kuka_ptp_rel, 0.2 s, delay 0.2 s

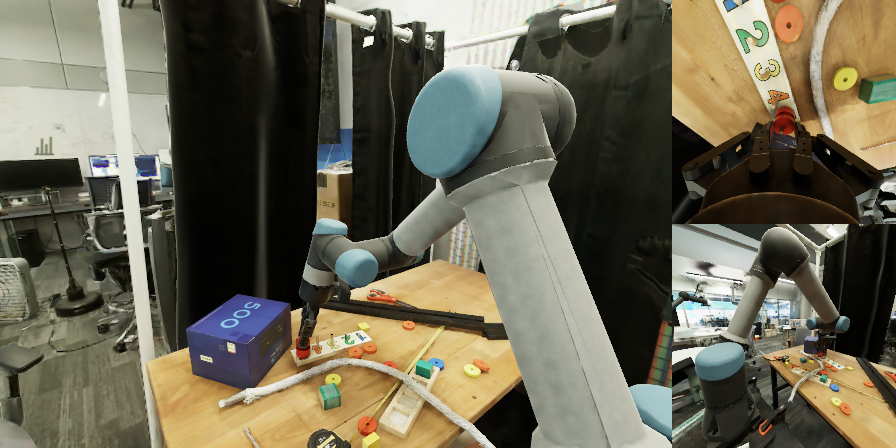R joints -194 -61 104 -139 -76 115, 645 38 65, 17 21 -96, -78 62 0, 33. Camera 54 478 541, 70 -67 -25, -69 -72 -2

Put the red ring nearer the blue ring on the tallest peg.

PTP_REL {A1 -0.03, A2 -0.05, A3 0.09, A4 -0.03, A5 0.00, A6 -0.03}
GRIP(23.3)
